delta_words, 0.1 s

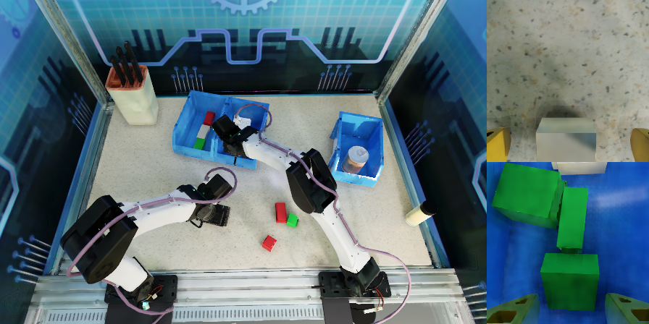R -13 882 594, 2 83 56, 99 7 -14, 43. L -100 896 336, 6 97 25, 98 0 -22, 73. Camera 918, 0 86 51, 100 -1 0

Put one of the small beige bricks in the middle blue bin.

R up 52 near 27 tipaway 0 close 1 L left 8 down 11 near 2 tipnear 1 ccw 1 tipleft 1 open 1
